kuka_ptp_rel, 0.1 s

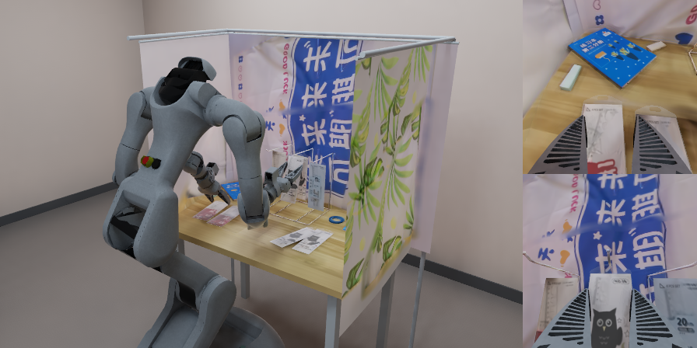R joints -47 -5 -43 -62 -4 42 -39, 596 15 236, 95 13 28, 14 -99 0, 69. L joints 76 9 -10 -129 -39 63 31, 437 329 31, 61 15 -78, 27 -96 3, 82. Camera -992 -1146 915, 72 61 -34, 65 -76 0

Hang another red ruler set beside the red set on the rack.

R: GRIP(64.8)
L: PTP_REL {A1 0.03, A2 0.43, A3 -0.58, A4 0.25, A5 -0.07, A6 -0.05, A7 -0.40}
L: GRIP(81.2)
